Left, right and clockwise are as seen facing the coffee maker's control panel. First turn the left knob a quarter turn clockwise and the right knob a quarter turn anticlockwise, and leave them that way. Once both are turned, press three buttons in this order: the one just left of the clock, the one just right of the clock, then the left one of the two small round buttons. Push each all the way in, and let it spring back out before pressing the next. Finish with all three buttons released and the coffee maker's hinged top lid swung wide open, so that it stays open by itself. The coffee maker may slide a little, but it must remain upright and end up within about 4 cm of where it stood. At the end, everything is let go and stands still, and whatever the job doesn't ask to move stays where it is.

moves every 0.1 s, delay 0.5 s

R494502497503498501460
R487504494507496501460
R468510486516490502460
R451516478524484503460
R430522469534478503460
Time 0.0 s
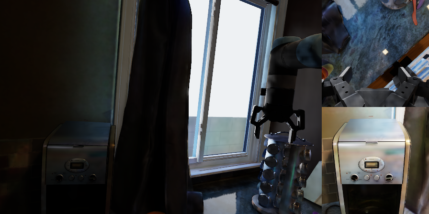C505 R592534406501600500595499470085

R415526462541474502465
R404529457545471500477
R398530453546470498479
R395529451546471495491
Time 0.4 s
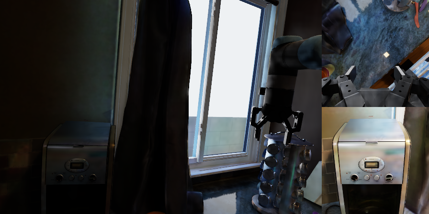C505 R589535405500600506596502473064

R394529450545472493500
R393529449544474490500
R392529449543475488500
R392530450541477485500
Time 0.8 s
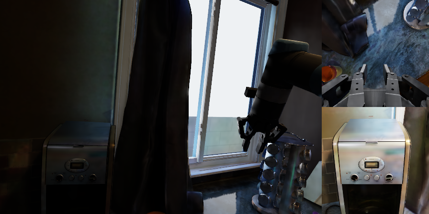C505 R570541399496593537600507495027

R392530451539479482500
R391530454537482480500
R390530457535484478500
R389529460533486476500
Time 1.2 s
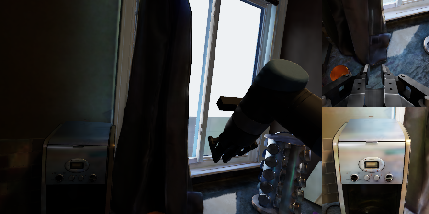C505 R543547389488573567598497520022

R388528464531487475500
R387527469528489474500
R386526473526490473500
R385523482523492472500
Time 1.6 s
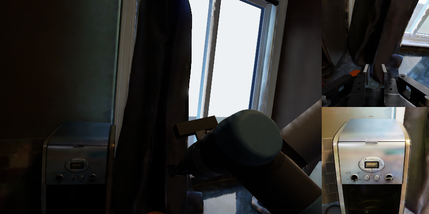C505 R513554378483547587590471534022

R384520490521493471500
R396515500516494473500
R408510508513495475500
R431506511509497480500
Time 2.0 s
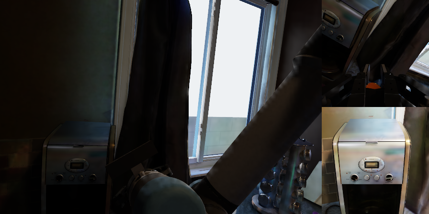C505 R485559370480527594577445532022

R449503513506498485500
R469503510504499490500
R482503508502499494500
R491503505501500496500
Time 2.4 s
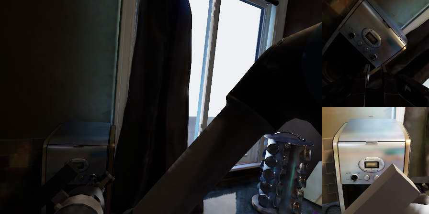C505 R458563369480516597561425525022

R496503503
R498503502
R499504501
R500503501
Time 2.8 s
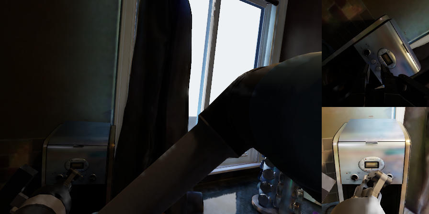C505 R447563371480514597552418523022

R501503501
hold
hold
hold
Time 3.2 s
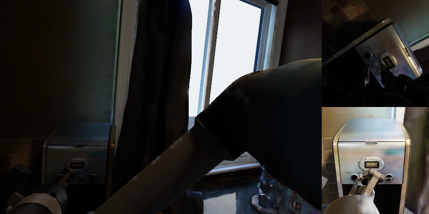C505 R445563371480514597550416522022

hold
R496502502501499497500
R491505505503499494500
R484508511506498489500
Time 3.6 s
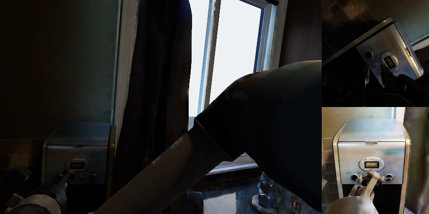C505 R445564372480514597549416522022

R478510516508498485500
R479508517508498486500
R483506517507498487500
R487503516504499492500
R491501515503499495500
R493500514
R495499514
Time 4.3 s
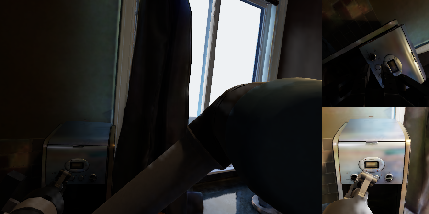C505 R443566374480512597542411519022

R496499511
R497499509
R497499506
R498498504
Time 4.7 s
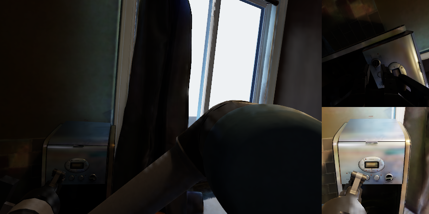C505 R439567378480509598534407516022

R498498502500500501478
R498498501500500501478
R498498500500500501478
R499498500500500500479
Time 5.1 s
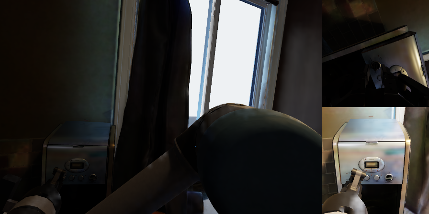C505 R439567381480509598533407515022

R499499500500500500493
R499499500500500500494
R499499500500500500494
R499499500500500500494
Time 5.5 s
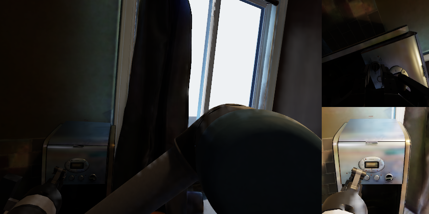C505 R438567382480508598533407515014

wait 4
R500499500497501513494
R499499500494502525494
R499499500490504547494
R499499500486505564494
R499499499483507578494
R499499499482508587494
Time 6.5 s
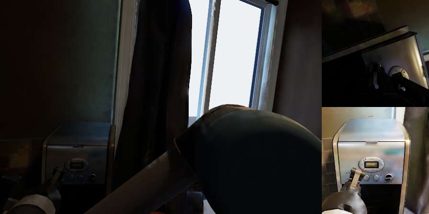C505 R438567382480508598533407515006

R499498499481508589494
R499498500481508589494
R499497500484507579495
R499497500486506569495
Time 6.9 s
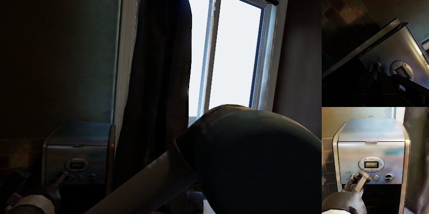C505 R438567382480509598562424520006

R499497500490505551495
R500497500493503535495
R500498500496502521514
R501498500498501511508
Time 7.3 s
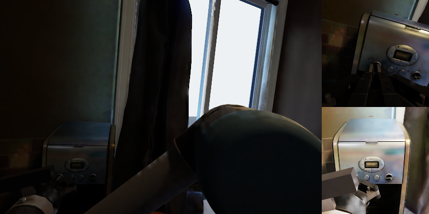C505 R438568382480509597597492521005

R501498500499501506508
R501498500499501503508
R500498500
R500498500
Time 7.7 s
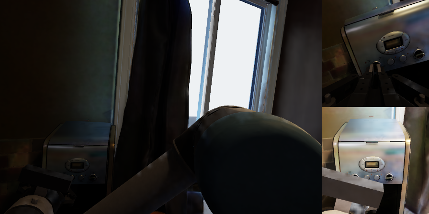C505 R437568382479509597594531517005

R500497500
R500497499
R500497499
R500498499
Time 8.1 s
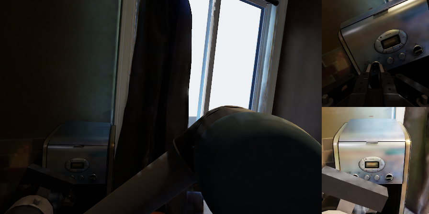C505 R437568382480509598591538516013

hold
hold
R501500495
R502500490
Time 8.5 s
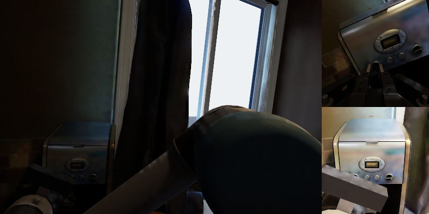C505 R437567382480509598591538515013

R503500485
R503500483
R503501486
R502501490
R501501493
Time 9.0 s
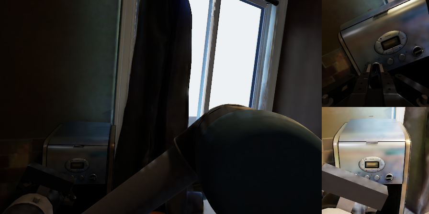C505 R437567381480509598591538515013

R500501496
R500500497
hold
hold
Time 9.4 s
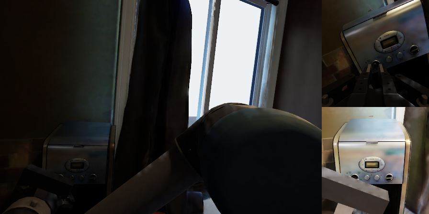C505 R438567378480509598591538515013

hold
hold
hold
R503500501502499492509
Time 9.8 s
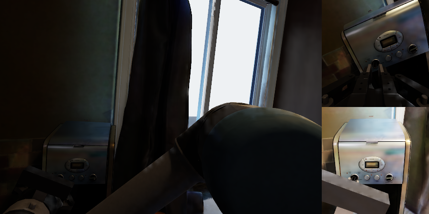C505 R438567377480509598591538515013

R506500502503498483509
R515500503507496462509
R522500504511494444508
R528500505513493429500
R532500506515492419500
R534500507516491415500
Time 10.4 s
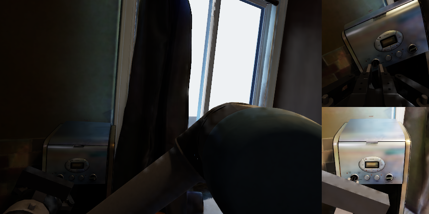C505 R439567377480509598592535516014

R535500508517490412500
R536500509517490411500
R536499510517489410500
R533499511516490416500
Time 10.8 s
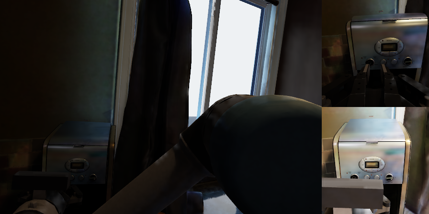C505 R443567377480510597598496521022

R530500512514490422500
R523500512511492438500
R516500511509494452500
R509500512506496470500
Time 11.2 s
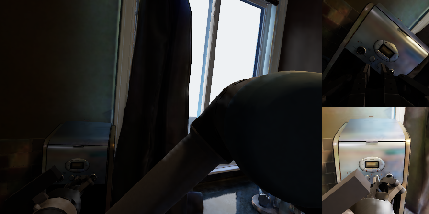C505 R452567378480512597562424522022

R504500514503498482500
R501500515502499491500
R499500515501499496500
R499500513
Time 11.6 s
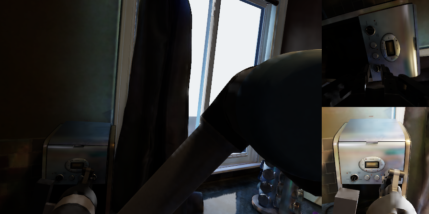C505 R458567380480513597510402516022

R499500511
R499501509
R499502507
R499502505500501500478
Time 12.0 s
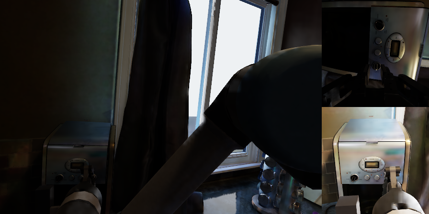C505 R459567383480514597490401512022

R499502504500501500478
R499502503500501500478
R499503503
R500502502500500500493
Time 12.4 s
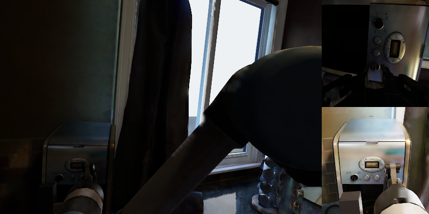C505 R459566385479514597490401512022

R500502502500500500495
R500502501500500499495
R500502501500500499495
hold
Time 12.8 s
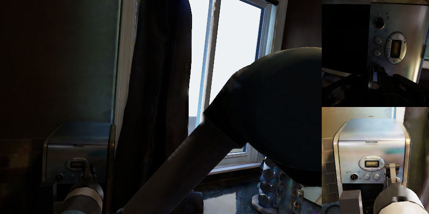C505 R459566385480514597490401512005

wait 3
R500501501501498487495
R500501501502496475495
R500501501505492453495
R501499501507489436495
R501498501509486423495
R501498500510483414495
R500498500510481413495
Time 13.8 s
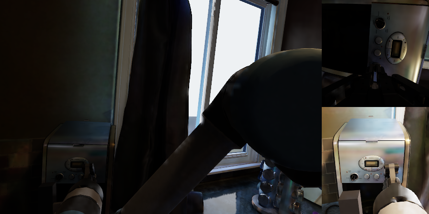C505 R459567386480514597487402511005

R500498500510480414495
R500499500509482426495
R501499501507484438495
R501499501505488456495
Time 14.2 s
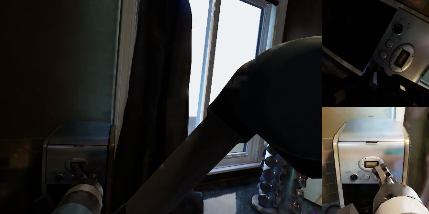C505 R459567386480518596443418504006

R501499501503492470495
R501500501502495482514
R501500501501497490508
R501500501500498495508
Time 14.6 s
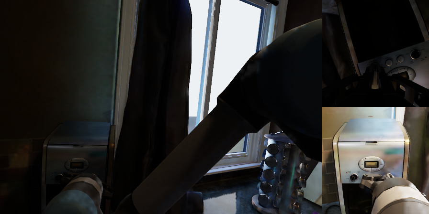C505 R459566385481524595404475487006

R501500501500499497508
hold
hold
R501498499
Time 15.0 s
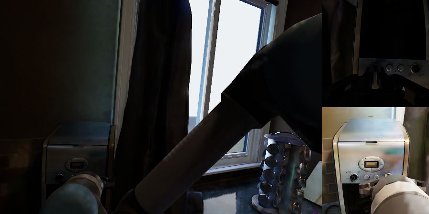C505 R459566385481527594402504479005

hold
hold
hold
hold
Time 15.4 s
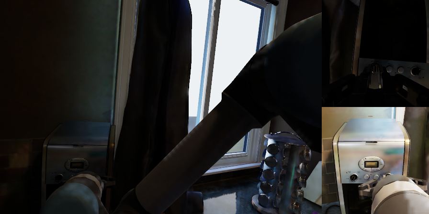C505 R459566386481528594403508478013

hold
R501500495
R502500490
R501500488497503512500
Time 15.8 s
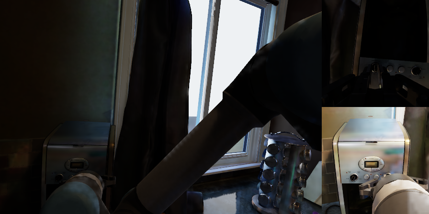C505 R459566386481528594403508478013

R500500487494507523500
R496498487489513544487
R492497487485519561487
R488495488482524575487
R484494489480527584490
R482493491479529589500
R480492492477531594500
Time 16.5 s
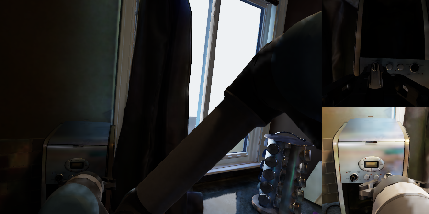C505 R459566383481528594402499480013

R478491493476533598500
R477491494475535602499
R475490495475537606499
R474490495474539610499
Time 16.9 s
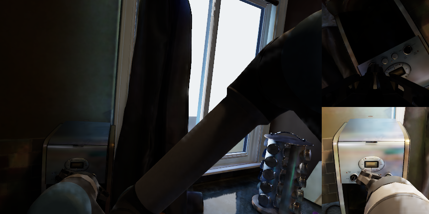C505 R457565381481530594414448499001

R473490496473541614499
R472490497472544618499
R472490499471545620499
R471490500471547622499
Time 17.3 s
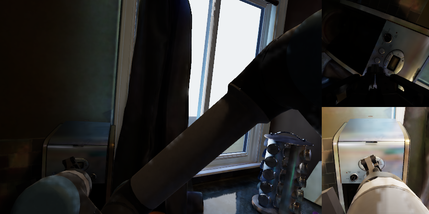C505 R453564379481532593470408526001

R475492502473543611499
R478493503476539600499
R482495503480532582499
R485497503484525563499
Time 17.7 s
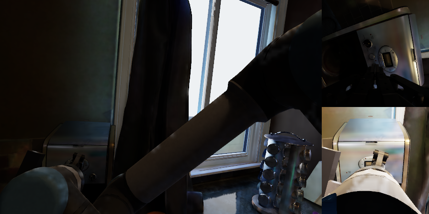C505 R450562379481534592535415539001

R489499503489518545499
R493501503493511528499
R496502502496506515499
R497503502498503507499
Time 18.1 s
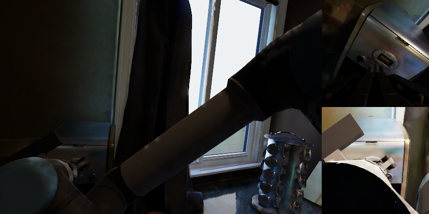C505 R446561379481536591586461533001

R498504502499502503499
R498504502
R499504502
R499503501
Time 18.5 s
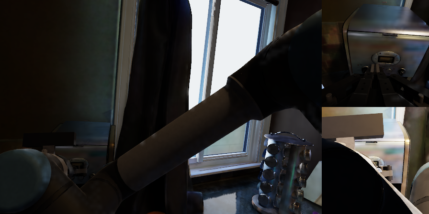C505 R443559379481537591598497522001

hold
hold
hold
hold
